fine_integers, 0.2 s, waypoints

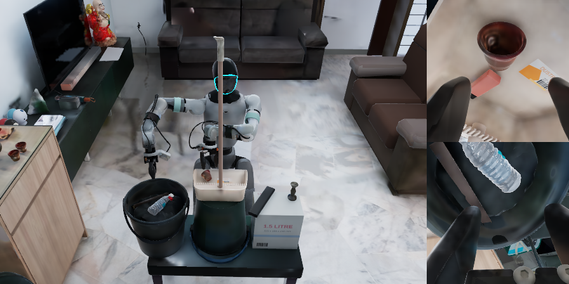R 264 -365 846, 42 2 -91, 91 5 42, 51. L 202 -97 828, 35 -6 -93, -45 86 -23, 67. Camera 1514 -216 1900, -81 8 -58, 10 99 0
26444,-36457,84592,19267,20456,4454,5074,20247,-9715,82806,-7136,27054,-2114,6662

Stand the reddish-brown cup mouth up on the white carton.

26450,-36465,84599,19250,20454,4465,5162,20021,-10730,82884,-7310,27115,-2409,6676
